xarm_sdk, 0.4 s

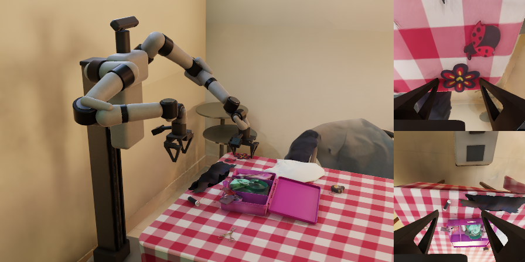R 310 -192 161, 0 -1 -100, 4 100 -1, 89. L 461 240 12, 0 1 -100, -99 15 0, 86. Camera 906 -1659 837, -32 88 -34, 94 34 0
right.set_servo_cartesian([310.0, -192.2, 161.3, -179.6, 0.0, 177.6])
right.set_gripper_position(843)
left.set_servo_cartesian([460.9, 240.0, 11.9, 180.0, 0.4, -98.6])
left.set_gripper_position(814)

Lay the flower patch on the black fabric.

left.set_servo_cartesian([461.3, 240.0, 12.0, 180.0, 0.3, -98.7])
left.set_gripper_position(664)
